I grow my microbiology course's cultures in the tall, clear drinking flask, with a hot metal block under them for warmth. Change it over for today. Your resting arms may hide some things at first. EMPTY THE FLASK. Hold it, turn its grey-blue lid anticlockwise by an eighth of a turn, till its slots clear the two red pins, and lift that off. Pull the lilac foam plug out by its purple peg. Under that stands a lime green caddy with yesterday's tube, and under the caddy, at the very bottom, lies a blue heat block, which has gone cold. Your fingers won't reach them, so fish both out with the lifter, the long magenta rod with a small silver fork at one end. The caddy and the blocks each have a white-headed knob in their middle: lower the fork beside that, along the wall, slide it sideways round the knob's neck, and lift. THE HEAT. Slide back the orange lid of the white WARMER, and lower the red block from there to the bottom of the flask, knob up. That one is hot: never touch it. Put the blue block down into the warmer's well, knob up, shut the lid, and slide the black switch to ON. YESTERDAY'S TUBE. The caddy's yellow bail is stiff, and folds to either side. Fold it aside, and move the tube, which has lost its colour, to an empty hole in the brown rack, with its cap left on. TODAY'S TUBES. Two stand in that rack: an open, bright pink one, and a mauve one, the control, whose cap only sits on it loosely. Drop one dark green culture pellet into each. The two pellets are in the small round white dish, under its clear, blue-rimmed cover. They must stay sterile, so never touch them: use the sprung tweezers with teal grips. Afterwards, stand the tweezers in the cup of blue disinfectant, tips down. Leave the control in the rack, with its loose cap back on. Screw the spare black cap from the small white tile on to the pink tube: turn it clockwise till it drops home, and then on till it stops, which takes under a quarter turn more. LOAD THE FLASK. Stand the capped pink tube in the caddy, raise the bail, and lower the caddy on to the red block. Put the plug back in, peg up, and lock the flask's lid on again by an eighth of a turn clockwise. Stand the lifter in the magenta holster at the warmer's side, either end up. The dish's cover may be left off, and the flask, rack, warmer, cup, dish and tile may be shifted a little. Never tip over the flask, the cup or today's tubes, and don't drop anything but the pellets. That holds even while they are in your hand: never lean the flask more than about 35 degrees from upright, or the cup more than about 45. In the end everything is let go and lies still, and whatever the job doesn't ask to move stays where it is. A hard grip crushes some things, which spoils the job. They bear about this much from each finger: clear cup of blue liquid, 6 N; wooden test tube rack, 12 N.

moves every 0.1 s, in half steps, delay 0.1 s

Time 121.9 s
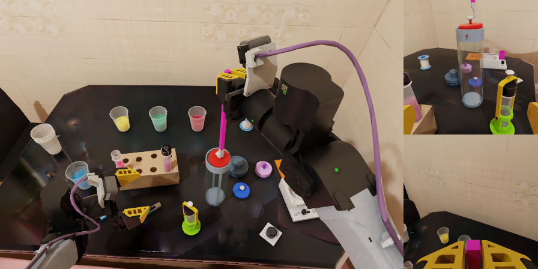C550 R513575352453505588588501547010 L466650331593502537537501407093

R510504497
R508506497
R510508497502498500491
R510510497
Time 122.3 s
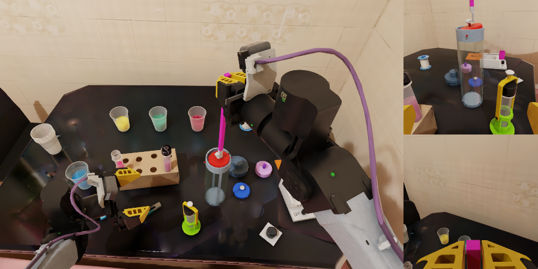C550 R513577352453504588588501547010 L466650331593502537537501407093

R510506499
R510504499
R510500499
R508500499
